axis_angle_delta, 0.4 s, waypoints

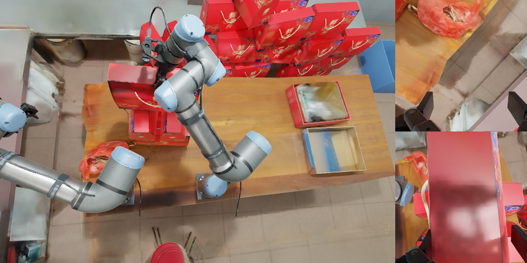R 437 25 749, 4 37 -93, 100 -9 0, 88. L 305 568 575, 0 0 -100, -65 76 0, 88. Camera 13 -13 1515, 24 -15 -96, -6 -99 13

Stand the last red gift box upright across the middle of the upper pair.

right position: -0.2 -0.8 4.4; rotation: -0.67 0.73 -0.13 0.1; gripper: 8.8
left rotation: 0.14 -0.06 0.99 0.1
